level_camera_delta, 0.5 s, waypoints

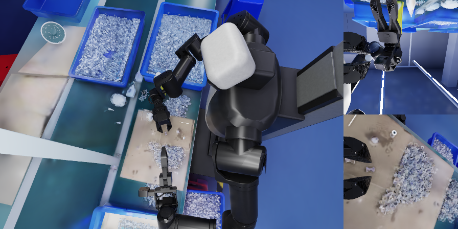R -40 998 221, 14 87 -48, -96 1 -27, 27. L -39 829 96, -9 -24 97, -4 -97 -24, 13. Camera 1047, 0 95 30, 100 0 0

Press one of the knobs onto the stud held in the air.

R501520495500500500501 L486513496496508537487
